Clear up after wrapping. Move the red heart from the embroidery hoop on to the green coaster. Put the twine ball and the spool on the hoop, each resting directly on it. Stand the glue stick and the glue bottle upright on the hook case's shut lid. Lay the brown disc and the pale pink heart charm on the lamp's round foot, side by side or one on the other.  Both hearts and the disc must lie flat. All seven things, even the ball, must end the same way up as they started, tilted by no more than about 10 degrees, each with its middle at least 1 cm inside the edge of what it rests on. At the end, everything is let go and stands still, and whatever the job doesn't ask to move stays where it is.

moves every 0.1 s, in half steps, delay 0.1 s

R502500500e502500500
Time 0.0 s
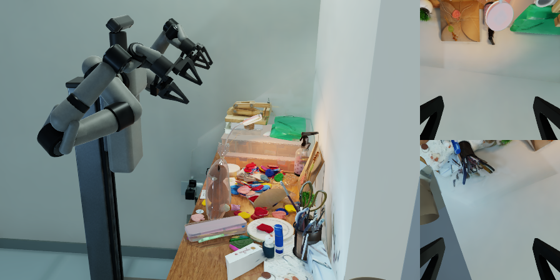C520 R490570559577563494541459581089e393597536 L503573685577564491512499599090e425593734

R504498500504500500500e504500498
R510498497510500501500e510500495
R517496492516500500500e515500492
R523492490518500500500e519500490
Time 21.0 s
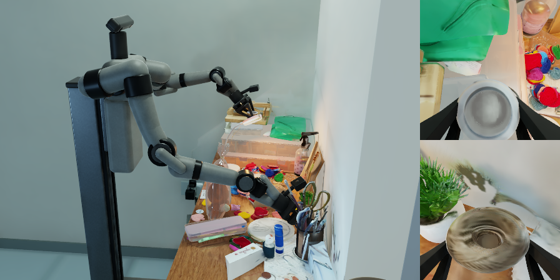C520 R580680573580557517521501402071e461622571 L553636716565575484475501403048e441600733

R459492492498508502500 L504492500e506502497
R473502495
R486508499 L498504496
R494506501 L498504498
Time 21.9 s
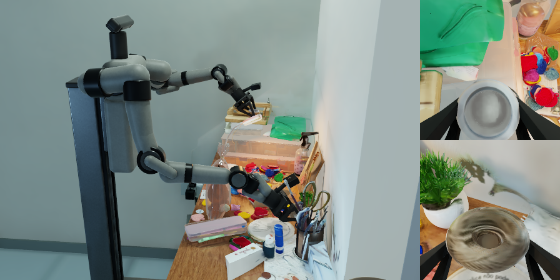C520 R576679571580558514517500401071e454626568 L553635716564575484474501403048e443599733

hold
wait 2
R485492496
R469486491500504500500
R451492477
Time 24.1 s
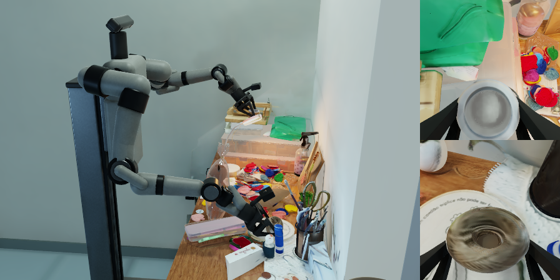C520 R554684558580559512515500401071e433631559 L553635716564575484474501403048e443599733

R502500500500500500519 L513482493500506500500
R502502498500500500512 L529468485500510498500
L540456478502516498500
R486490497 L556444460502524496500
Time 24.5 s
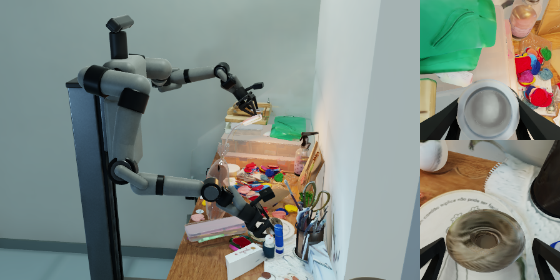C520 R554685558580559512515500401088e432632559 L557632712560576478467498406048e448593733

R474480497 L569434448501528494500
R465476490 L568434437501528492500
R458482484 L567434429501528490500
R453484491498496502500 L554456406497532492500
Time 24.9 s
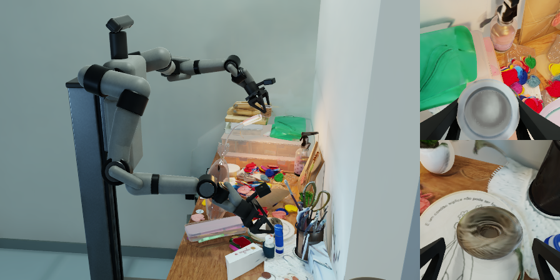C520 R549679558580558513516500401088e426631557 L568624700555577467449500414048e460583731

R451486493498490504500 L543472397498532496500
R431490495499482506500 L532486380498532496500
R416490503499474506500 L526494369497532494500
R390498510497466508500 L516506362498532496500
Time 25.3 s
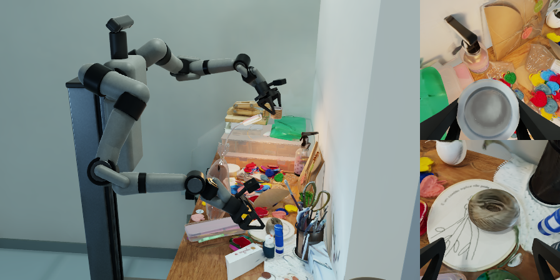C520 R537675557577559522527500404088e414628551 L574623677547576455431501428048e470583723

R375502515495460509500 L508516362498532498500
R372514526495462509500 L502518363496532496500
R375526537497466508500 L498518363496530496500
R391530552501478506500 L490522366498530498500
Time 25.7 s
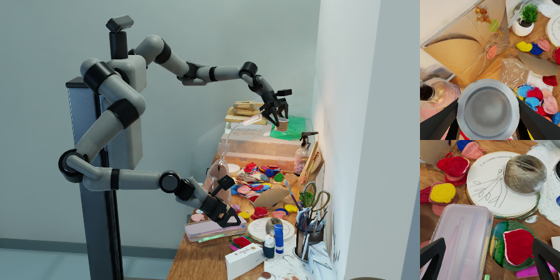C520 R514675561568563539551498414088e397620546 L574629651536576446417500444048e479586713

R405530556502488504500 L486524365498530498500
R427518568504502500500 L484526367498530498500e529530435
R441512569502512498500 L478532368498530498500e525532431
R459502571504520496500e455500533 L470546370496528498500
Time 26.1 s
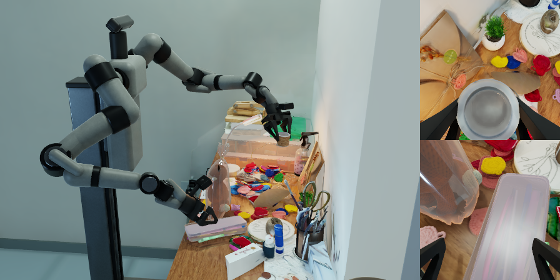C520 R499678574568562540552499415088e385617548 L571635625525576440407501462048e485591700

R465502570504524496500e487478487 L463560375496528500500
R474498559504522496500 L464566387498526500500
R480496554502516496500 L460572392498524500500
R488500539498512498500e551474450 L457578398496522500500
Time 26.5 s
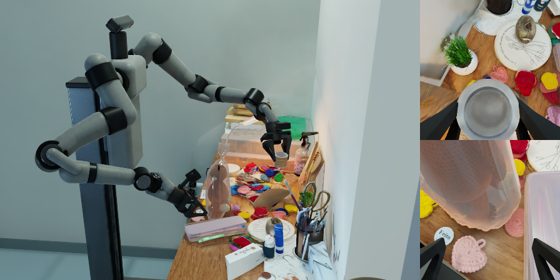C520 R492680587575559530536501407088e384614545 L564649603514576437402501480048e488596686

R497496526500510496500 L458580406496520500500
R505492510499506494500 L461578420498518502500
R504494504 L462574426498516502500
R504496498 L467562433496514500500
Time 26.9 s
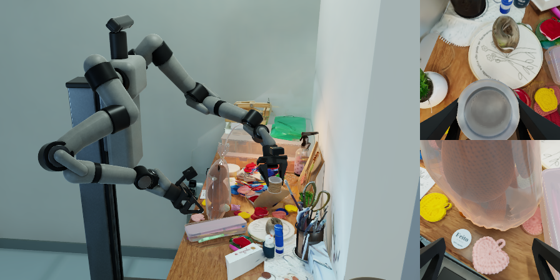C520 R491680590577558527533501406088e388612542 L557665587506576436400501492048e488601673

R504496498 L467556439496512500500
R504496500e513494489 L473550451496510500500
R502496500e515494488 L477542456496508500500
L482532466496506500500
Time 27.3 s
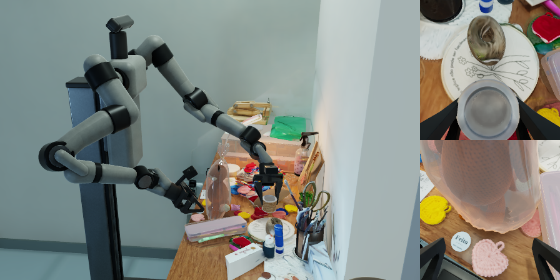C520 R492679591578557527533500406088e389612541 L552677578502576435400501499048e487602662

L483528470496506502500
L490522479
L492518485
L493516489e494508483
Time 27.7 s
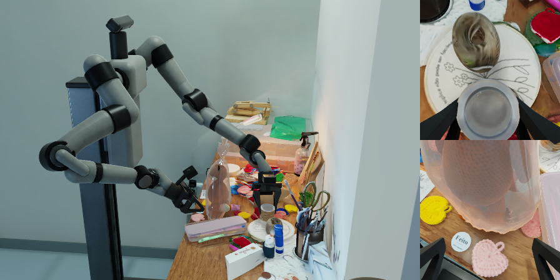C520 R492679590577557527533500406088e390611540 L550682575500576435400501502048e486602655

Re513494489 L493518491e494508483
Re513494489 L493514495
L493508495
R500504498 L497500494
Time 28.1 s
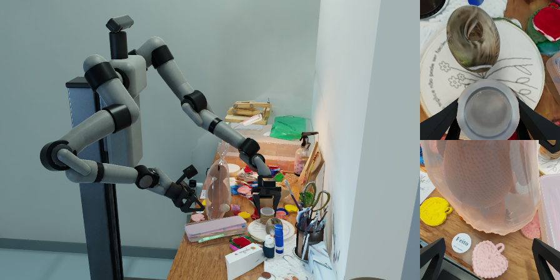C520 R492678591578557527533500406088e391611539 L550684575499576435400501502048e486603653

L498500496
L496502496
L496500496
hold
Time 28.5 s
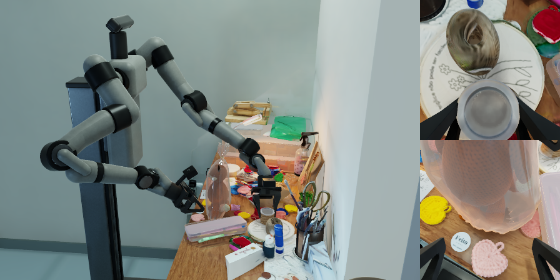C520 R492679591578557527533500406088e391611539 L550684574499576435400501502048e486603652

hold
hold
hold
R500516500502500496480
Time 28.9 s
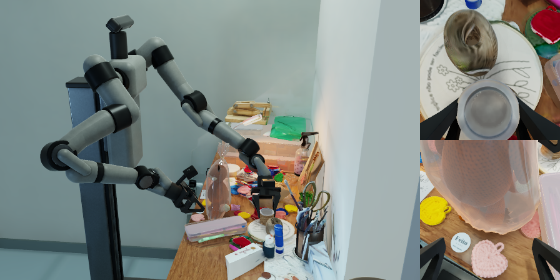C520 R492679590578557527533500406088e391612540 L550684574499576434400500502048e486603652

R498530500503500490480
R498542500505500489490
R500544502505500491500
R502538502501500494500e504522520
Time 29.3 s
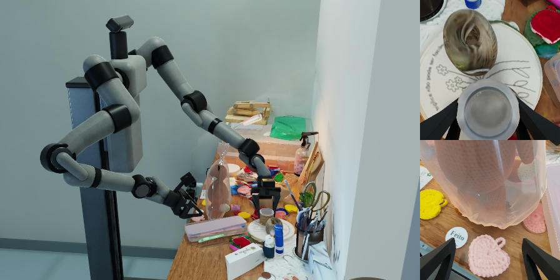C520 R491688590581551528533500405067e390615544 L549684574499575434400500502048e486603652

R506530501e509518513
R508520499
R508516499
R502512504
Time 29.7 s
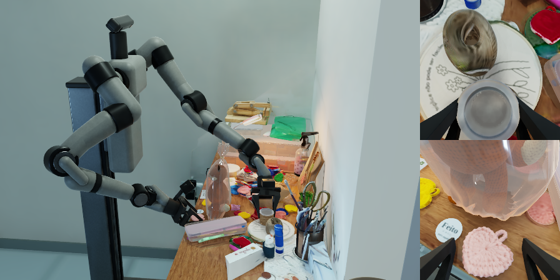C520 R492691590583549528532499405067e390618546 L549684574499575434400500502048e486603652

R500500500500500500500
R500500500
R502492502
R502490502
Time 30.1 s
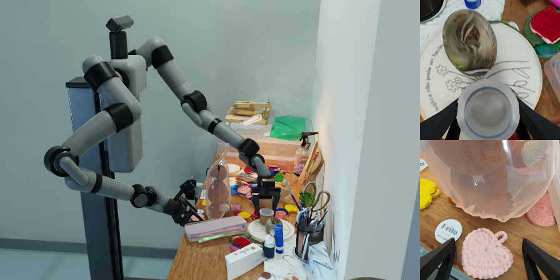C520 R492691590583549528532499405067e390618546 L549684574499575434400500502048e486603652

R500494502
hold
hold
hold
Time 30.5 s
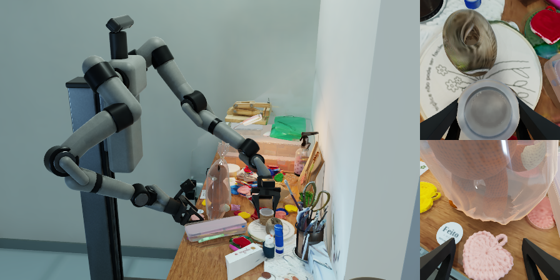C520 R492690590583549528533499405067e390618546 L549684574499575434400500502048e486603652

hold
hold
R500498500500500500495 L500502502500500500520
R500498500500500500495 L500502502500500500520
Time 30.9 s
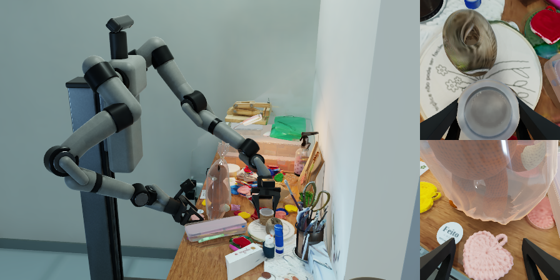C520 R492690590583549528533499405066e390617546 L549684574499576434400500502055e486603653

R500498500500500500491 L502500500500500500513
R500500500500500500491
R500500500500500500491 L500490502
R500500500500500500491 L499486506
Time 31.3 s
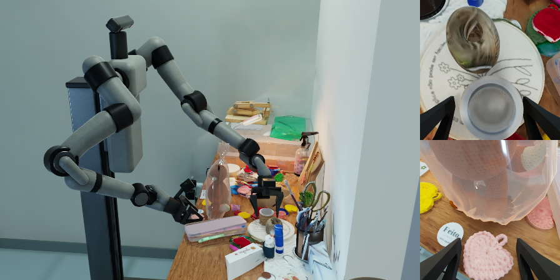C520 R492690590582549528533499405052e390617546 L548684574498575434400499503067e486603654

R500500500500500500491 L506480523
R500500500500500500491 L518470536
R500500500500500500491 L515458547
R500500500500500500491e509496491 L514448557
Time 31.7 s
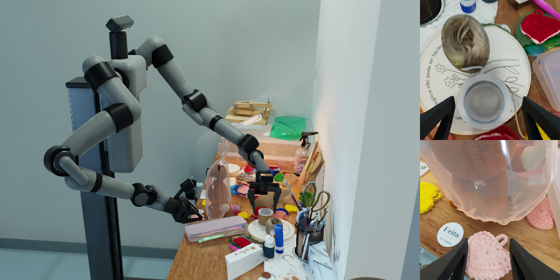C520 R492690590582549528533499405038e390617545 L547678577496574433400499504067e486603664

R498490500500500500491e510488485 L518430573504492496500
R496482500500498500491 L521418582504488498500
R495482507500498500491 L523404588504480498500
R495486511500498500491 L525396588504472498500e490482594
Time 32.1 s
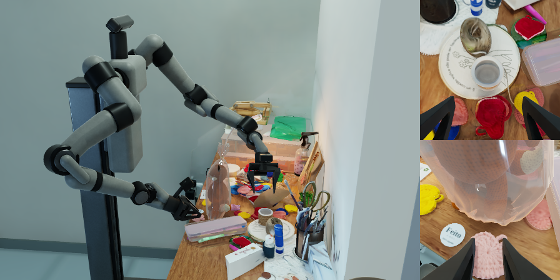C520 R492687590582549528533499406024e391615543 L549661591502575433400499496067e486601681

R491492529500496502491 L523392582502464498500e482492580
R490494541498494502491 L523394580502454498500
R493494547500494502492 L509410586502454500500
R500492540502494500494 L503416588500458500500
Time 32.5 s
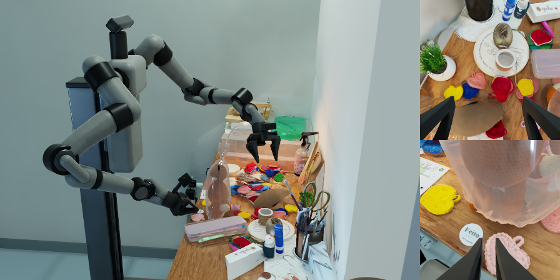C520 R489687597580551531536500407009e391615543 L552638605521574436405500468067e483599696

R506492521500496498495e510504501 L496424599502462498500
R505494510500498498495 L487430604502468500500
R504498502 L480438611500476500500
L480442617500480500500
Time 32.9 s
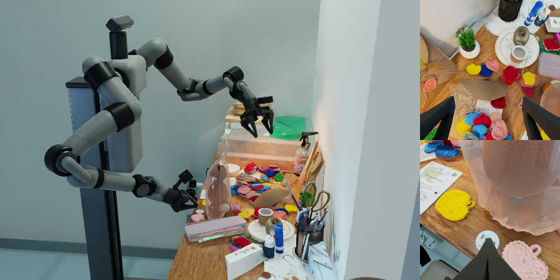C520 R490686600580551533538500407000e392616544 L550621625536573441414500448067e476601707

L480450619502484500500
L480450619502488500500
R500500500500500500506 L478452619e447438586
L478454619e437416591
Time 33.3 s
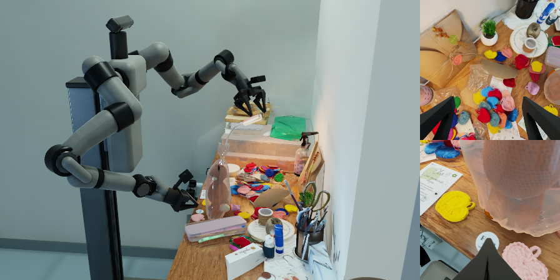C520 R490686600580550533538499408000e392616544 L546609648540572443419499442067e466597721

L483452622504500500500
L476456617
L460474601502504504500
L453484589502504504500
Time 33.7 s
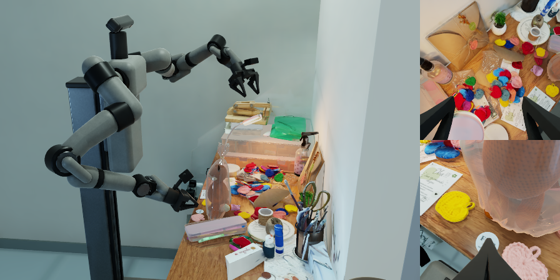C520 R490686600580550533538499408000e392616544 L542596673542572444419502442067e453586734

L447494572503504506500e433510515
L448496564501502506500e439518509
L454498555
L459498551
